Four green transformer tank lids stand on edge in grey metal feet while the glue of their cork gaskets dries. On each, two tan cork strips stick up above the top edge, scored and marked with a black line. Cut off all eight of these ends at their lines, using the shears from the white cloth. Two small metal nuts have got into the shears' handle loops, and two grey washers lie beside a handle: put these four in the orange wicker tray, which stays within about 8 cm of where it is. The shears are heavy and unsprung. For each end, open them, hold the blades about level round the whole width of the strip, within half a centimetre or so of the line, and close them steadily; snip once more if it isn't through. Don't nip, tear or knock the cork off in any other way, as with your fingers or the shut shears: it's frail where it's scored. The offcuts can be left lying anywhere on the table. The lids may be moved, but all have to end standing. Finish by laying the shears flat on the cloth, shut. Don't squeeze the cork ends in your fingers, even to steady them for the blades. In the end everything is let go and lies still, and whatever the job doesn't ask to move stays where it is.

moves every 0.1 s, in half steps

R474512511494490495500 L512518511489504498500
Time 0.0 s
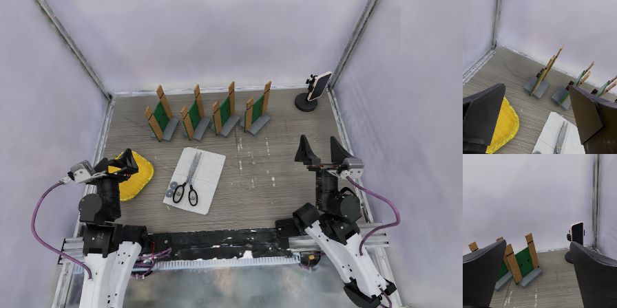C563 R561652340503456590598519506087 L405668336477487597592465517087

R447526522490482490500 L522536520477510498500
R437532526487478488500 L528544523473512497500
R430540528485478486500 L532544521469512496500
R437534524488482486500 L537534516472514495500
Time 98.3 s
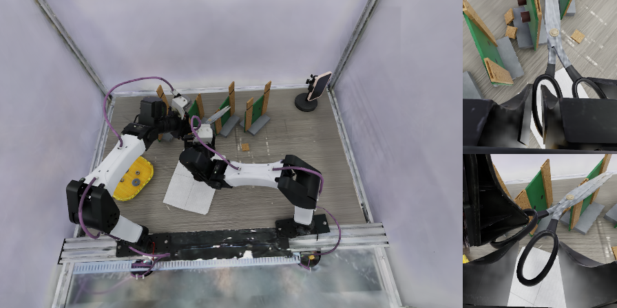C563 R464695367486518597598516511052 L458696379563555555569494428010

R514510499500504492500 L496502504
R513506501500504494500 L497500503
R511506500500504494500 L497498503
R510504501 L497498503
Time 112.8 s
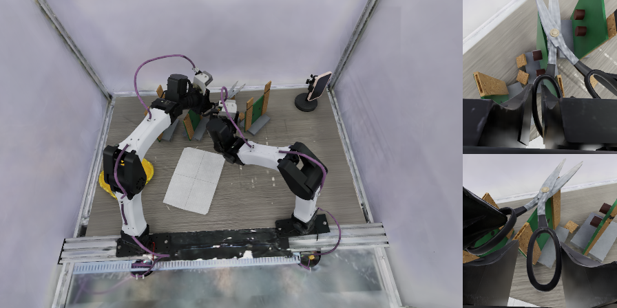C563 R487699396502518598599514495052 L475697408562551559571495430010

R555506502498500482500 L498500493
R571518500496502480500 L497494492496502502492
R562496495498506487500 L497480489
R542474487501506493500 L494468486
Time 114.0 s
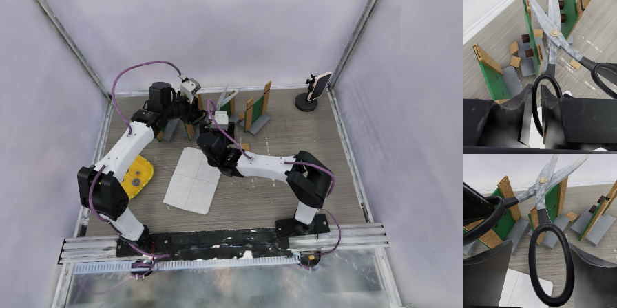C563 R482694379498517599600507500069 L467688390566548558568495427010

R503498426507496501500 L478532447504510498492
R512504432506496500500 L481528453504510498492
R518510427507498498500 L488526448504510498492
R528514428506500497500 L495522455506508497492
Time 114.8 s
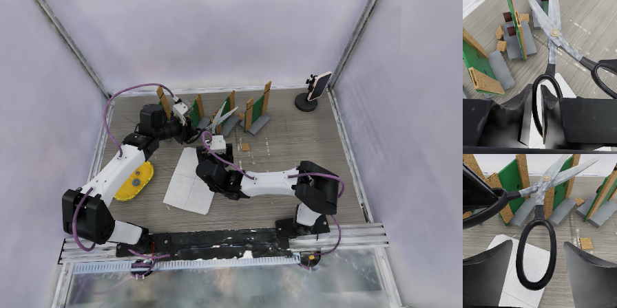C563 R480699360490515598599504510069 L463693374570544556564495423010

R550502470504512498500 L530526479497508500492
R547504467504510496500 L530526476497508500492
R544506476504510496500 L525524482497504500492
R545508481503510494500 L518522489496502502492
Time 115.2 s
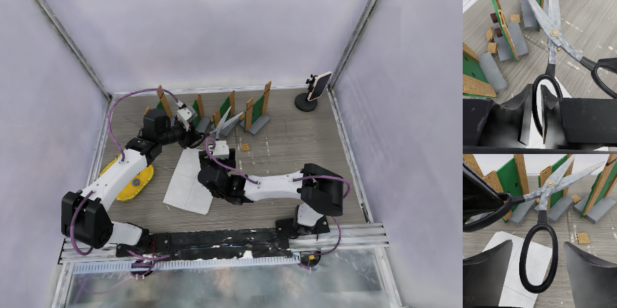C563 R482699356490514598599504509069 L467695370573544553560496420010

R542504484503508494500 L515520492
R539500484503508497500 L515520495494500500492
R539500484503508497500 L515524495493500502492
R539500484503508497500 L514526494493500502492
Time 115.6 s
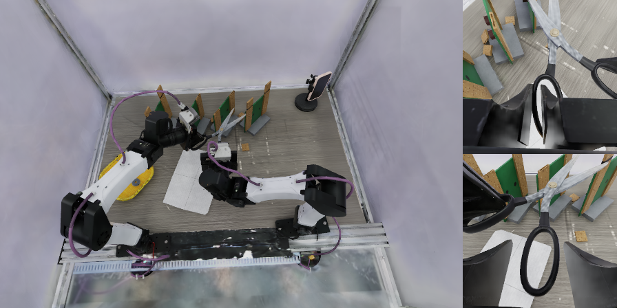C563 R483699354491514599599505509069 L469695368574543551558496419010

R538504489503508494500 L511526497493498502492
R535504492503506494500 L507524501493498502492
R534506496503506494500 L503522506493496502492
R532506497503506494500 L500520508494496503492
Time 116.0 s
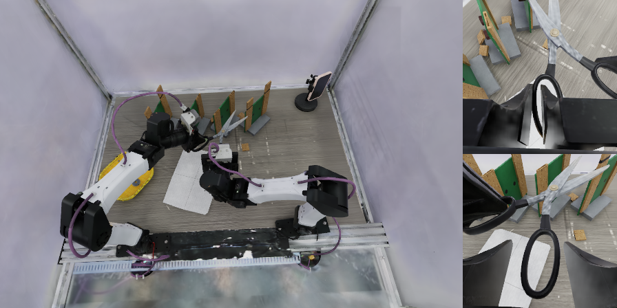C563 R484699353491514599599505509069 L470695367575543550557496418010

R530504497503506494500 L500520508494496503492
R530502497501506496500 L500520508494496503492
R525500499501506496500 L500520508494496503492
R517498499501504496500 L502520507494496503492
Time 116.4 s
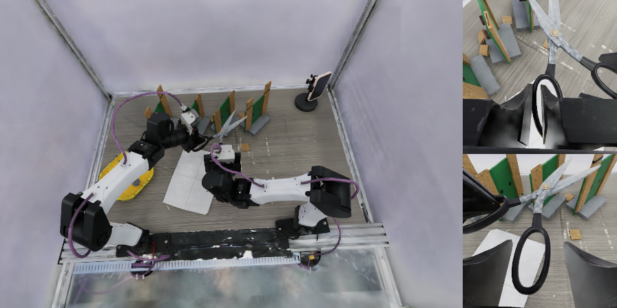C563 R487699353493513599600504507069 L470695367575543551558496419010

R508504500 L502518507494498503492
R506508500 L500518506494498503492
R501506499 L500516506
R499504499 L500508503
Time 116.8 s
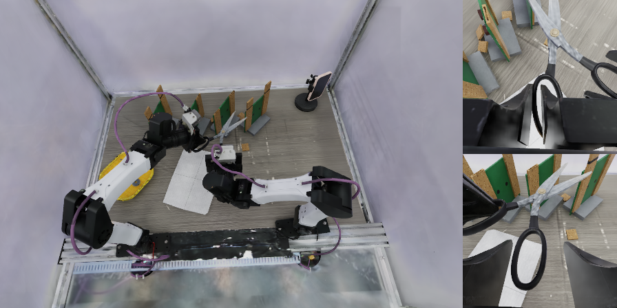C563 R488699353494513599600503506069 L470698368573545551559495419010

hold
L501494499
L501494499
L501494499
L501494499
L500494500
L501494499
L500494500
L500494500
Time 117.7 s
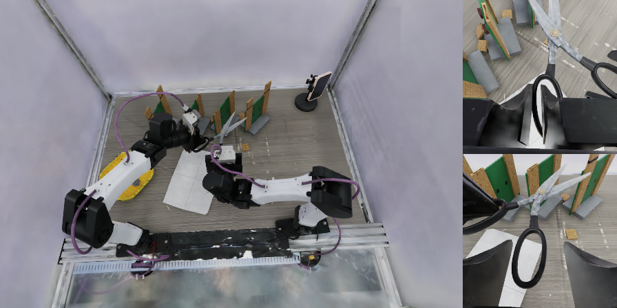C563 R488699352494513599600502506069 L470698368573546551559494420010

R516500523500498503482 L518494519
R534500548500496503482 L536494541500500497492
R543500556500494503486 L543494554
R553494566502500504500 L548500560
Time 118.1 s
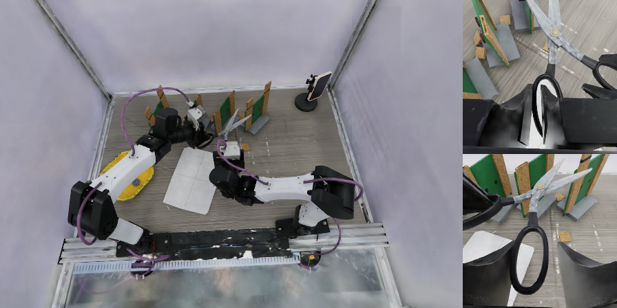C563 R494701358496514599600500504052 L475698372574546549558493419010

R543486559503502508500 L542502561
R539490555505504507500 L540494559
R536496550502504504500 L539490555504496498492
R530496541502504504500 L532488548506496497492
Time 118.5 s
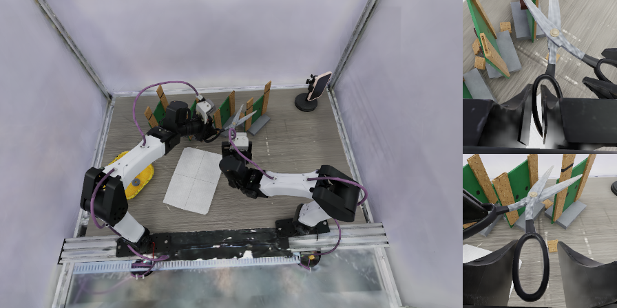C563 R501701366502513599600501498052 L481700379574547548558492419010

R524496533500504503500 L527488541506498497492
R519498529500504503500 L520492535
R516498523 L518494530
R509498519 L512494522
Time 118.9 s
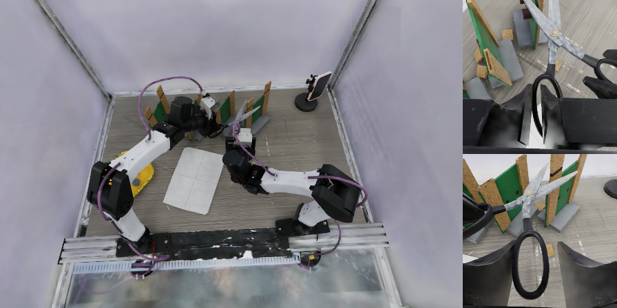C563 R505701370506514599600501494052 L484699383574546549558492419010

R506496517501500501500 L514492521
R506494517 L511492521
R508492518502502504500 L514490524
R511492521 L514492524
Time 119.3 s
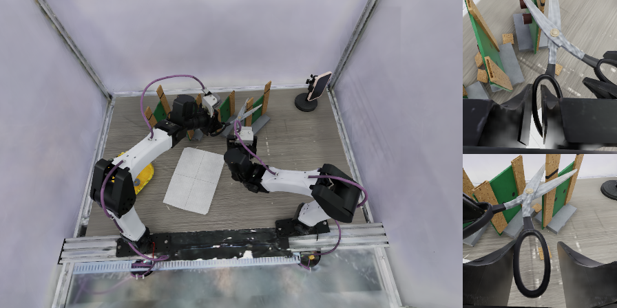C563 R507701371508514599600500492052 L486699385574546549558492419010

R508492518502502504500 L511496521
R502492515 L506496514
R498492511 L502498510
R496492510 L500498508
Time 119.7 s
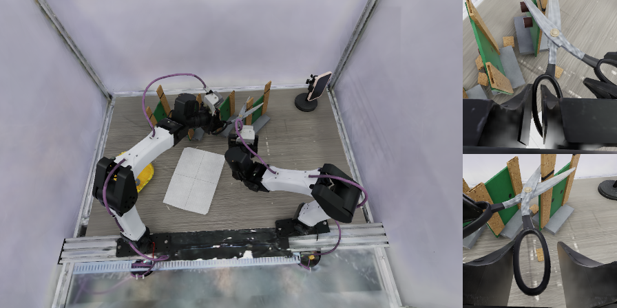C563 R508701372509514599600500491052 L487699386574545549558493419010

R496492510 L500498508
R496492510 L500498508
R495492509 L500498508
R493492507 L500498506
R493492505
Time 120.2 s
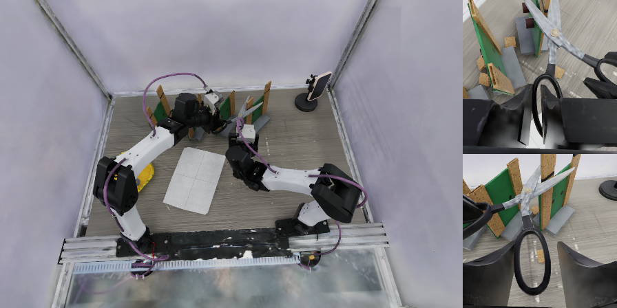C563 R508701373509513599600501491052 L487699387574545550559493419010

R494494503
R496494502
R499496501
hold
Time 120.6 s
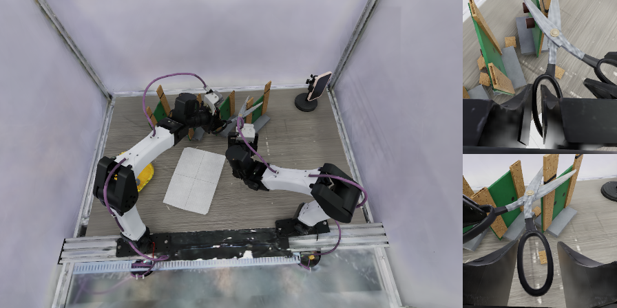C563 R507700373508513599600502492052 L487699387574545550559493419010

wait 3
R480502492499498507500
R463504487499496513500
R461504486499496513500
R463508487498496511500
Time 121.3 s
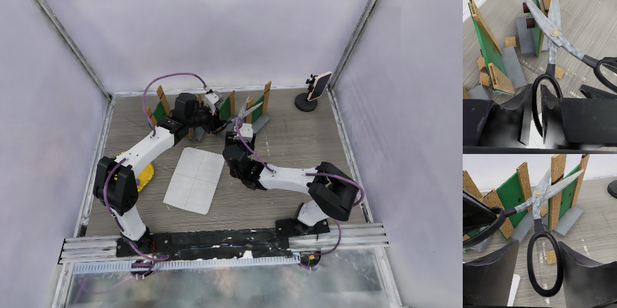C563 R503700373506513599600507493052 L487699387574545550559493419010

R470508491497498509500
R472506495
R472506495
R472506495
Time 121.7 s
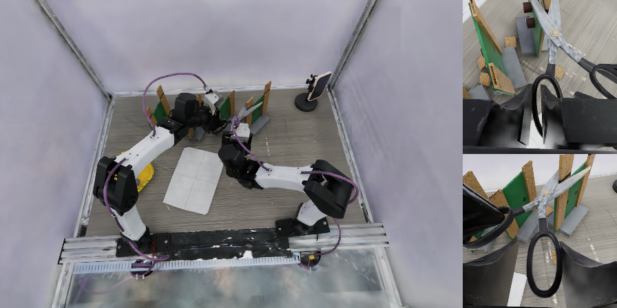C563 R500700374506514599599508493052 L487699387574545550559493420010

R470502494499496501500
R474502492
R473498491497494503500
R476498491 L503500497
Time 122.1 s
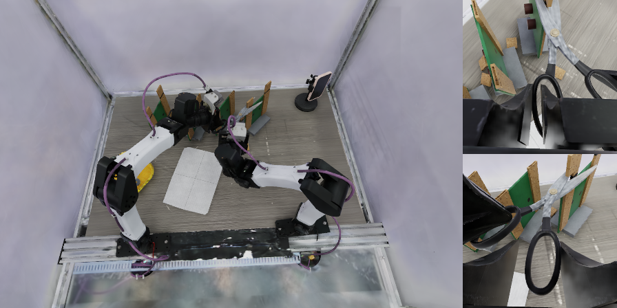C563 R497699375506514599599509493052 L487698388574545551559493420010

R474498492
R478500491
R481500491 L501502496
R483500489500494506500 L501500496
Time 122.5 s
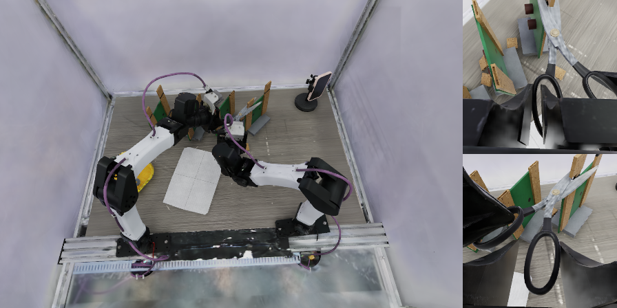C563 R497699375507514599599507492052 L487698388574545551559494420010

R483500489500494506500 L501500496
R485502489500496506500 L501502496
R485502489500496506500 L501502496
R485502489500496506500 L501500496
R487500491502496504500 L501502496
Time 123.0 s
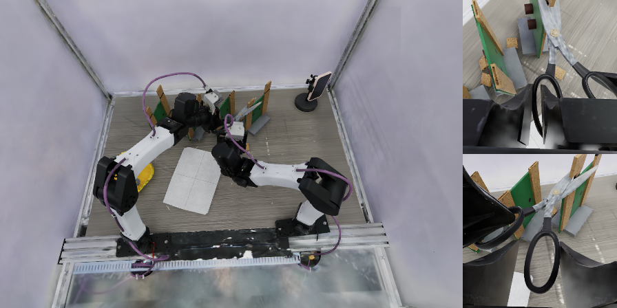C563 R496699375507514599599508492052 L487698388574545551559493420010

R486502492 L501502496
R487502493500494503500
R493502499 L504498498
R507502504
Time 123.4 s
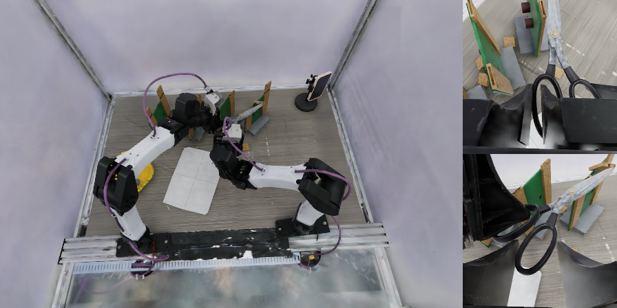C563 R492699372501514599599512498052 L488699387574545549558493419010

R519504509498506496500 L496498504
R519504506500506494500 L493498507
R517504505500506494500 L492500506
R517504505500506494500 L493500505
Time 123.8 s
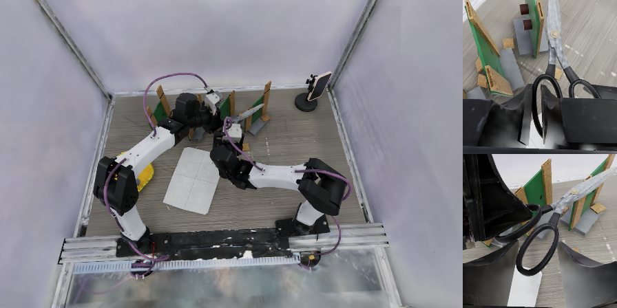C563 R492699373501514599599512498052 L488698387575545549558493419010

R516504504500506494500 L494502503
R513504501498504496500
R511504500
R508504500
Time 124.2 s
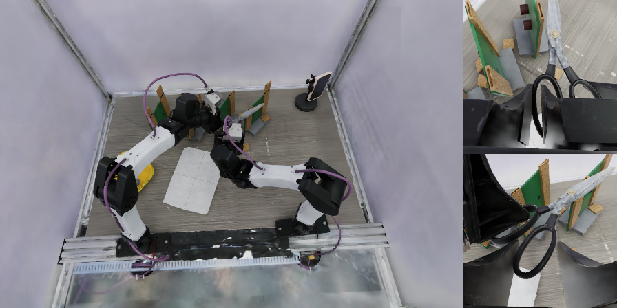C563 R493699373502514599599511496052 L488698387575545549558493419010

R508502500
R506502500
R504500498
hold
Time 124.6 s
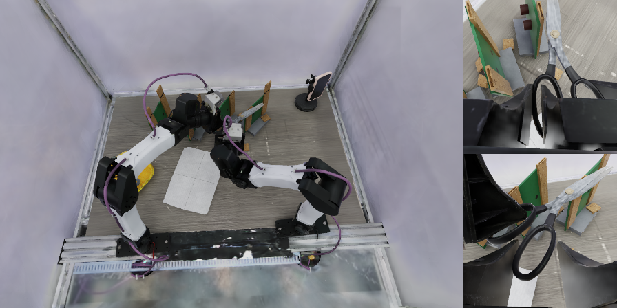C563 R494699373503515599599510496052 L488698387575545549558493419010

hold
hold
hold
R520498505501502493500 L499494504503498500492
R540498510502502483500 L502488507
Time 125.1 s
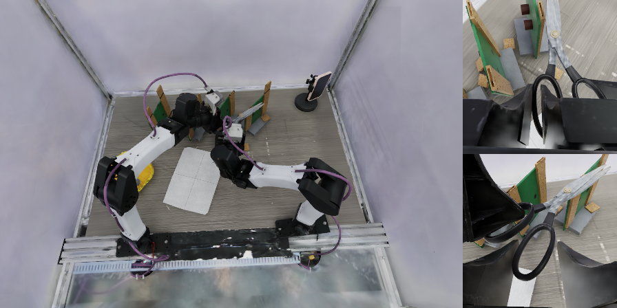C563 R495700373504515599600507495052 L488698387574545550558493419010

R557492512502504483500 L505482513504498498492
R560482512504506490500 L508476515506498497492
R559468522506508500500 L518472525506498497492
R561466532506510505500 L527468533507498495492
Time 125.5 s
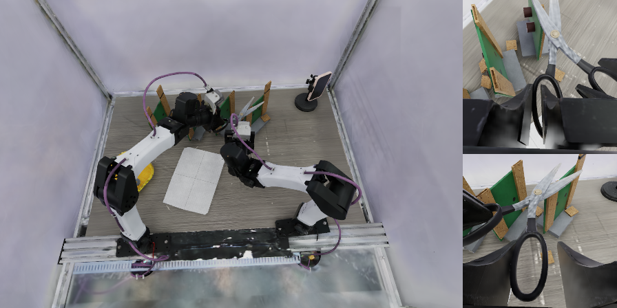C563 R506699376511514598599501489052 L489696389574543551559495419010

R556474549506508505500 L547474549506498497492
R545482558506504505500 L557490556
R539496561504498504500 L567506560
R535504560504494504500 L564518554494500500492
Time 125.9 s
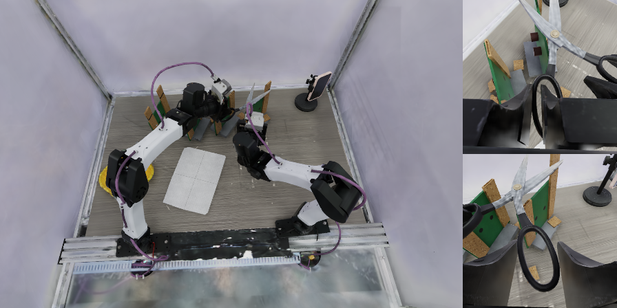C563 R518697384520512597598502479052 L497693398575539554559498419010

R529510554503490503500 L551522545492498500492
R517514546501488501500 L540520537492498500492
R504514539500488500500 L529514530492496500492
R497516533499488499500 L524508525493498499492
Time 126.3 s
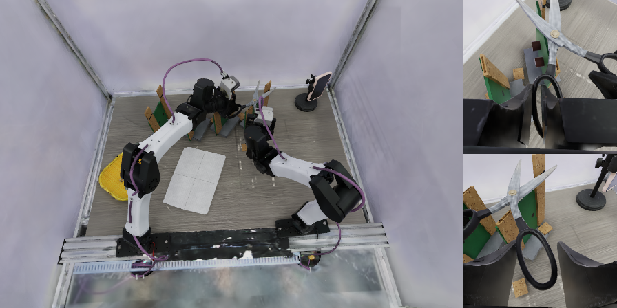C563 R526699390522513597597502478052 L502696405574541553559497419010

R495518528499488499500 L522504518493498499492
R491514524500490500500 L519504512493498499492
R491508522501490501500 L519504509494498500492
R489502520501492501500 L517504508
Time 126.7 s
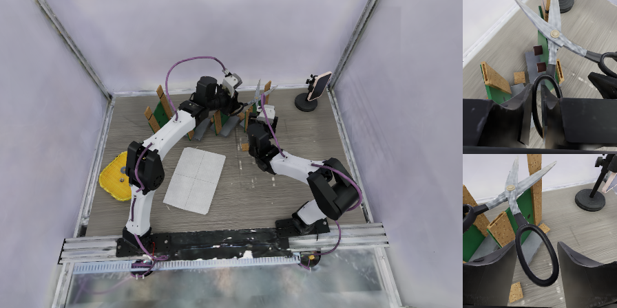C563 R528700392522514597597501478052 L504697408574541553559497420010

R492496520503492503500 L517506508
R492492520503492503500 L514506508
R491490522504492501500 L514506508
R485490519504492501500 L510504504
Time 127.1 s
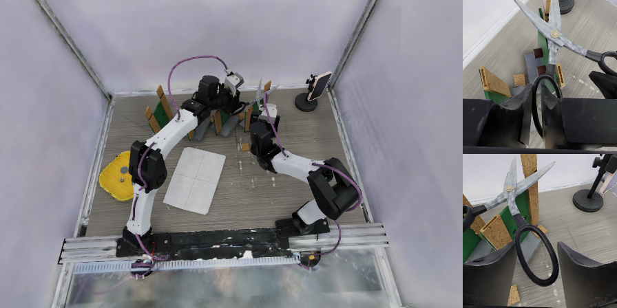C563 R530701393523514596597500477052 L506697409574541553559497419010

R482490516504492501500 L509502503
R478490515504492504500 L506502500
R478490515504492504500 L506502500
R478490515504492504500 L506502500
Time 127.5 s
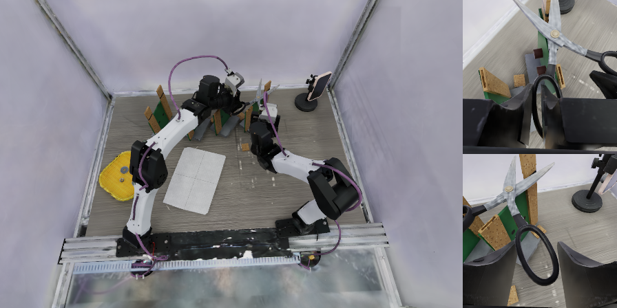C563 R531701394523514596597500477052 L506697409574541553559497419010

R478490515504492504500 L506502500
R479488514504492504500 L506502500
R483484512504494504500
R489482509504496504500
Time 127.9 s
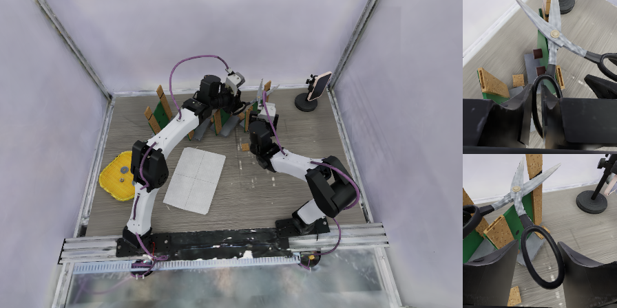C563 R528700395520514597598501479052 L507698409574542553560496420010

R493488505
hold
hold
R503504497
R503504497
R503502497
R503504497
R501502499
R501504499
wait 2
R486506492502502507500
R471510484503502514500
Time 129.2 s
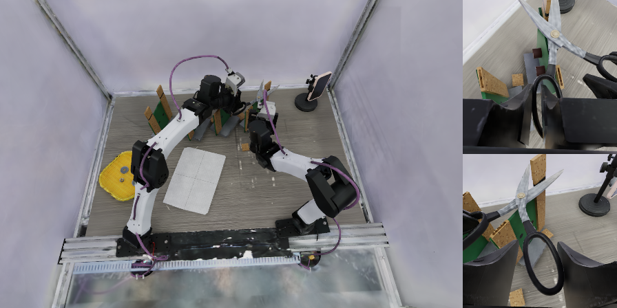C563 R527699395519513597598503480052 L507698409574542553560495420010

R456510486503502514500
R452510490503502514500
R465506497502504510500
R475492504505506510500
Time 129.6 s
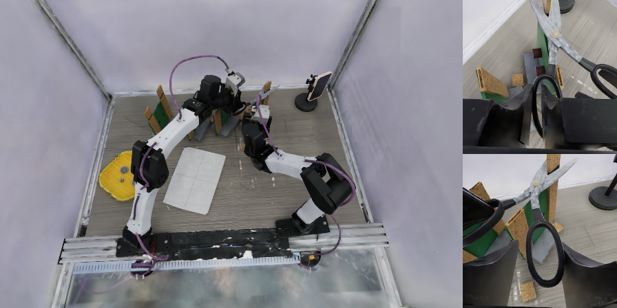C563 R521702394517514597598506482052 L507698409574542553560495420010

R479484505506506508500
R475484504505506507500
R469486504503502506500
R468486503502500507500
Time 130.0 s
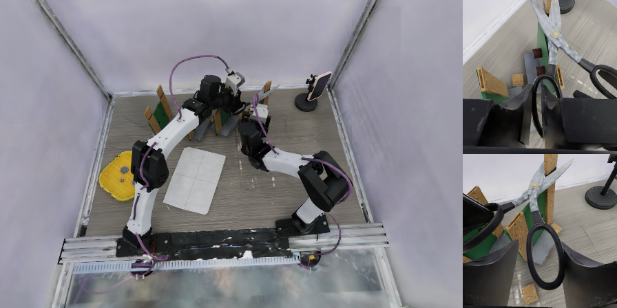C563 R521702395522514597597505477052 L507698409574542553560495420010

R465484503503496508500
R462480503505494510500
R461480504506494508500
R459478503506494511500
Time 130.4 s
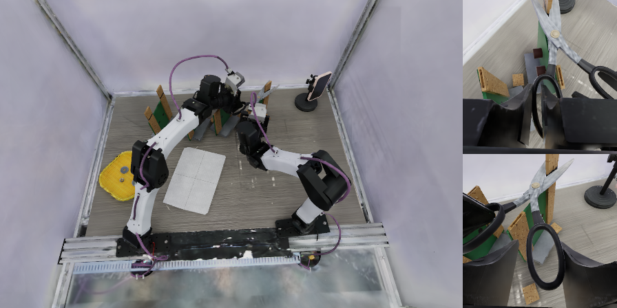C563 R520702395523514596597504476052 L506698409573542553560495420010

R459478503506492511500
R460478501508492512500
R460478501508490512500
R460478501508490512500
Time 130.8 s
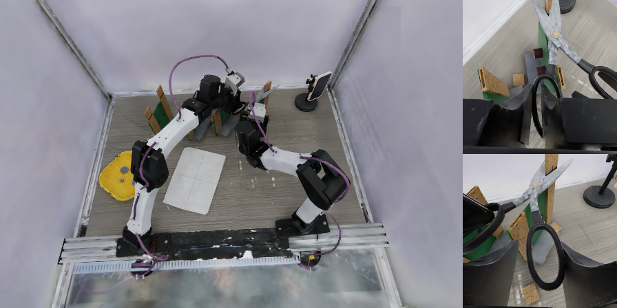C563 R520702395524515596597504475052 L506698409573542553560496420010

R460478501508490512500
R463478501508490512500
R470486503505492510500 L503504497
R494498503 L503504497
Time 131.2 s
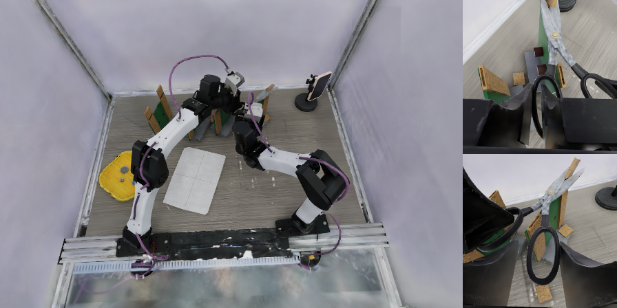C563 R514699395519513597598509480052 L506698409573543553560496420010

R504502504 L504496498
R507500504 L504494498
R513506501 L501496499
R517512499497506494500 L494498503
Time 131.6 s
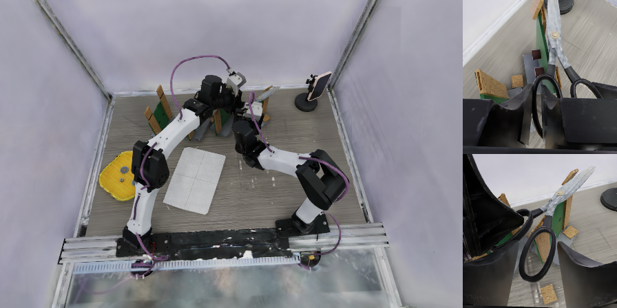C563 R513697395517512598598512482052 L507698409574542553560496420010

R518512498497506494500 L493500502
R515512498497504494500 L493502502
R514512497497504494500 L493502502
R511512497497504494500 L493502502
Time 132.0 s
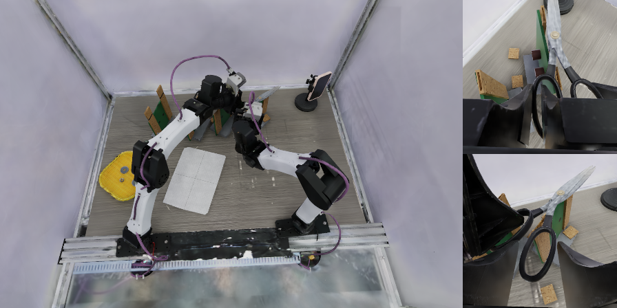C563 R513697395517512598598512482052 L508697409574542553560496420010

R511512497497504494500 L494502500
R510512495497502494500
R508510497
R508510497
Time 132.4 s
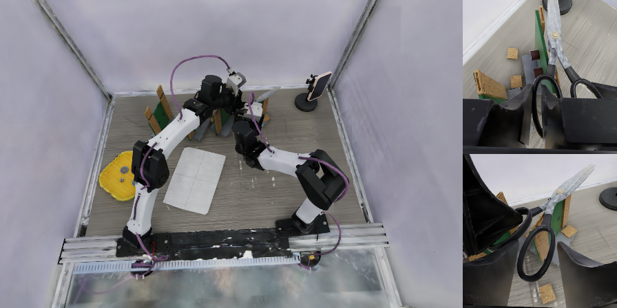C563 R513698395517512598598511482052 L508697409574542552559495420010

R507506498
R506504500
R503502500
R503498500
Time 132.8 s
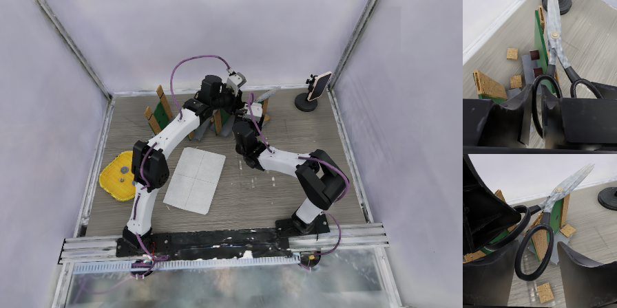C563 R514699395517513598598510481052 L508697409575542552559495419010

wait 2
R521506501498500493500
R540510499494498486500 L497504500
R556522492491500486500 L497502497
R560520485491498489500 L496502496499500501492
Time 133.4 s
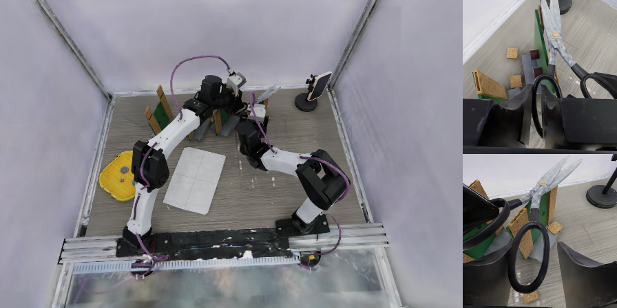C563 R521704395522516596597501478052 L508698408574542552559495419010

R543494483494498497500 L494494495
R531474488497498500500 L493480493
R507456487500500503500 L490460490
R494452483502502504500 L487444488504500498492
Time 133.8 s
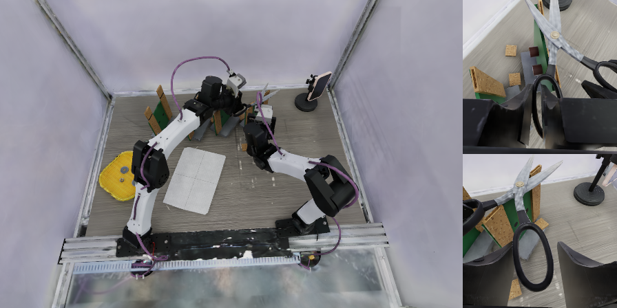C563 R528704392525519595597497476052 L507699408574543551559494420010

R472446469503502506518 L476430475507500495492
R459436456507502510518 L466418463510500495492
R434436444510498512514 L448420444510500495492
R427442440509494514500 L441422437511502494492
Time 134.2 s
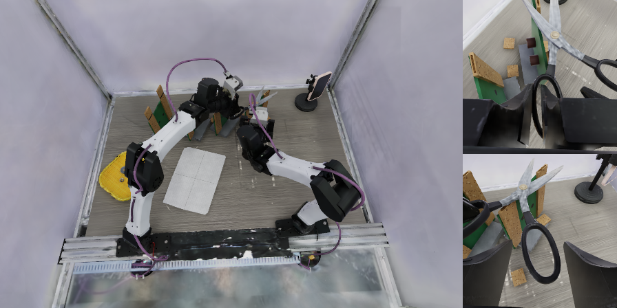C563 R522700386523519595597496477069 L503697402573545551560493420010

R448454460508498512500 L456430456512502492492
R450462457508494512500 L457438458514504491492
R449466452508488512500 L457450455515504492492
R453464456508488512500 L463464458511504494492
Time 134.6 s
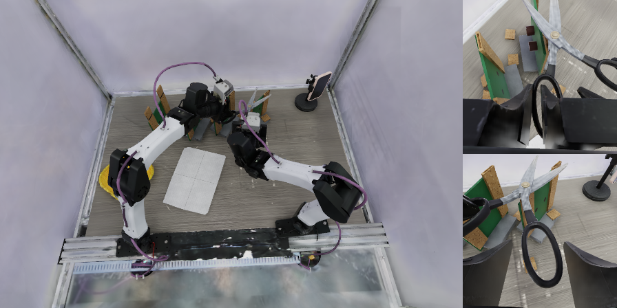C563 R514698379518518597598497483069 L495695394573545552560493421010

R444468448506482514500 L457464449510504495492
R447476445505482513500 L457456449512506492492
R450482448503482511500 L457462449511506494492
R448488441503482511500 L451466444510506495492
